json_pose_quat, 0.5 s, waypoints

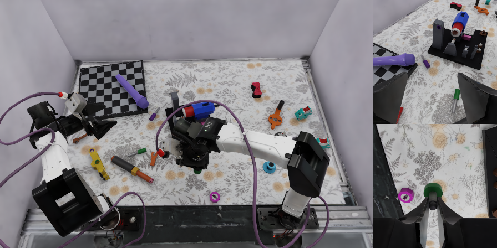R 157 5 113, -2 30 -95, 100 -5 -4, 12. L 300 303 234, 61 -79 -10, -79 -61 0, 77. Camera -181 24 963, 51 2 -86, 0 -100 -2
{"right": {"position": [0.157, 0.005, 0.113], "rotation": [0.119, -0.719, -0.678, -0.098], "gripper": 0.012}, "left": {"position": [0.300, 0.303, 0.234], "rotation": [0.295, 0.665, -0.329, 0.601], "gripper": 0.077}}

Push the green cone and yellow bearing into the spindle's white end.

{"right": {"position": [0.228, 0.002, 0.178], "rotation": [0.327, -0.754, -0.499, -0.275], "gripper": 0.000}, "left": {"position": [0.302, 0.180, 0.237], "rotation": [0.331, 0.592, -0.516, 0.523], "gripper": 0.057}}
